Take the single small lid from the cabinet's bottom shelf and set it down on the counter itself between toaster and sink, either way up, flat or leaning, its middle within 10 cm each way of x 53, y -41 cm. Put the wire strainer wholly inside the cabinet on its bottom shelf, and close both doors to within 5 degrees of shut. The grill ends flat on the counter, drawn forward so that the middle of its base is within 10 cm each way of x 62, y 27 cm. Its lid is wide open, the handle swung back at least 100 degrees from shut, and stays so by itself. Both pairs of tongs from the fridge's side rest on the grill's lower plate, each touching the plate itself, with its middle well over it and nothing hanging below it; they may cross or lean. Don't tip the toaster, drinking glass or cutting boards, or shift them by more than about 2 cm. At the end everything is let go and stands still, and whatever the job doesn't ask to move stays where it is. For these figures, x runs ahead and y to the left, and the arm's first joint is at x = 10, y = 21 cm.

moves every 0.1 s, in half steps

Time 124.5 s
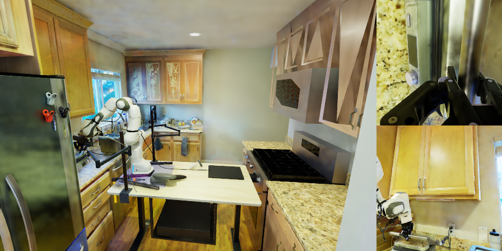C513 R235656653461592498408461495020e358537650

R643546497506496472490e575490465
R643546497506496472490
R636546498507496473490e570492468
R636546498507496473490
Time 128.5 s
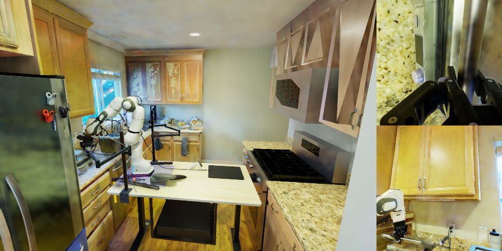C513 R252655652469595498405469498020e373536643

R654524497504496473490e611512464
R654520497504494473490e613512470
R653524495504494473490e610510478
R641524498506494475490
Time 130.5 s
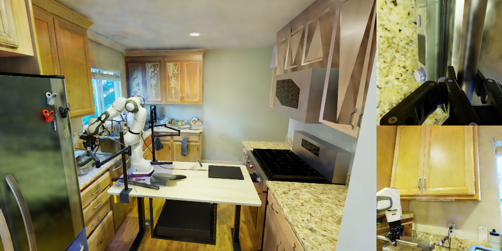C513 R262655651473596499404473498020e381537637

R650512498503496477490e625526484
R653510498503496477490e635532477
R653510498503496477490e633532476
R643510500504496479490
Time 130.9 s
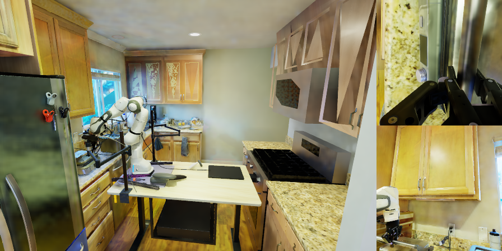C513 R267655650475597498403475498021e386537637

R630508501506496483490
R634506500504498482490e628540470
R637506500504498482490e630542470
R641504498503498483490e637546468
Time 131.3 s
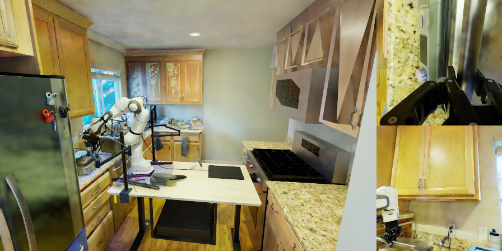C513 R268655650475597498403475498021e388538637

R648502500503498483490e647550467
R643502500503498483490e642550467
R643502500503498483490e643550466
R641502498503498483490
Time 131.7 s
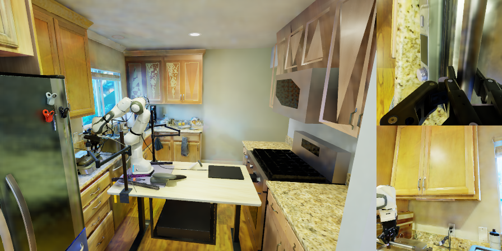C513 R273654650477597499403477498021e392539636

R626502500503498486490e628550470
R624500498502500487490e630554470
R623496499502500487490e630556470
R626496500500500486490e635558468
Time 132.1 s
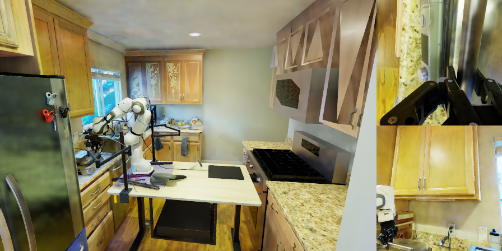C513 R276654650478597499403478498021e395540635

R619496501502498487490
R599496501501498490490e606548477
R598496499500498489490e602548478
R596496501500498489490e602546478
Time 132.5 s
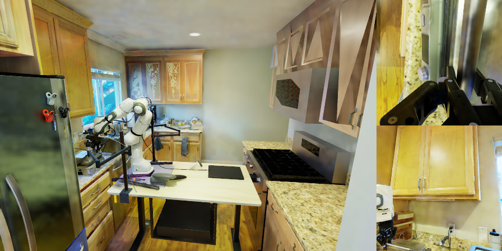C513 R278654650478598500403478498021e398541634

R500500500500500500490
R500500500
hold
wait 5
R500500500500500500514
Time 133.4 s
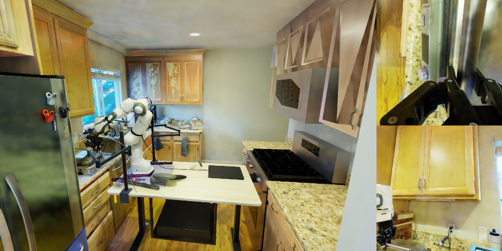C513 R278654650478597500403478498021e399541633

R500500500500500500512
R500500500500500500511
R500500500500500500505
R501504499
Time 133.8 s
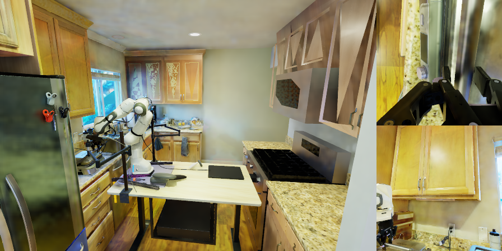C513 R278653650477597500403477498032e399541633

R501506499
R501506499
R501506499
R501506499
R501506499
R501506499
R499512499499504493500
R496518499496508487500
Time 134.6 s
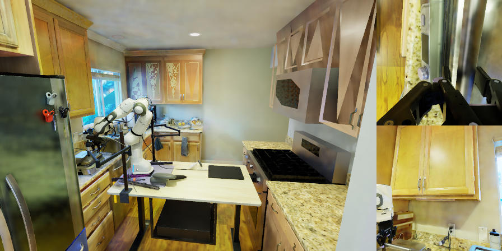C513 R279655650478598500402478498032e399541634

R494518500497508489500
R490514501499506490500
R490508504501504493469
R491502506501504496469
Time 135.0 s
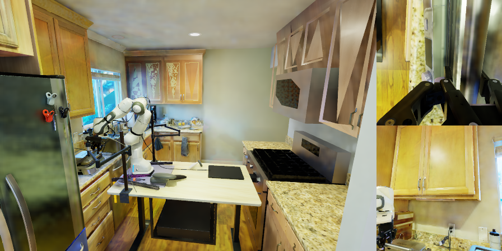C513 R279657649481598498402481501029e395540635

R493498507503502497472
R497498508503502497481
R497498508503502497481
R497498508503502497481
R497498508
